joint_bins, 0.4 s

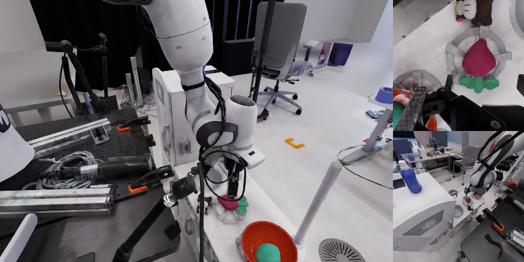R joints -5 70 -1 -95 1 166 24, 591 -53 121, 0 0 -100, 50 87 0, 85. Camera 301 -487 701, 29 78 -55, 94 -34 0

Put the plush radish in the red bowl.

129 155 128 155 128 128 129 247
